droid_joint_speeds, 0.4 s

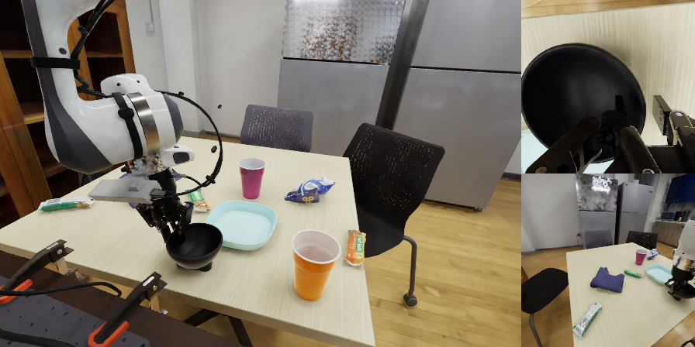R joints 13 32 -19 -147 -57 177 52, 378 -23 51, 0 -20 -98, -1 98 -20, 32. Camera 1 -341 440, 86 27 -43, 32 -95 4

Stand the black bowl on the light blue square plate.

[-0.01, -0.03, 0.01, -0.01, 0.01, -0.02, -0.02, 1.00]
